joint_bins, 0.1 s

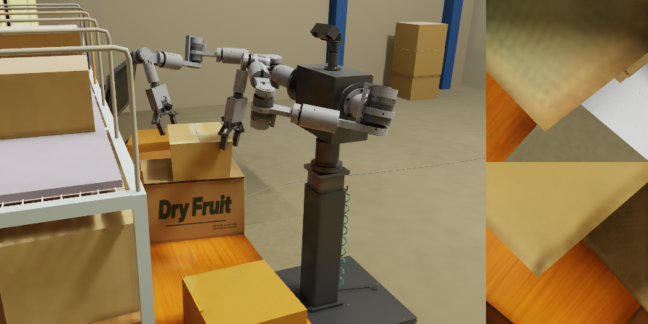R joints 2 53 22 -42 96 111 -101, 552 -328 398, -22 17 -96, 78 63 -6, 74. L joints -14 101 -17 -71 -86 101 -50, 372 -37 397, 18 -2 -98, -77 -63 -13, 74. Camera 930 1682 992, -32 -88 -34, -94 34 0

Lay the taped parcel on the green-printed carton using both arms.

130 124 129 124 128 127 126 255 125 126 126 124 125 131 125 255
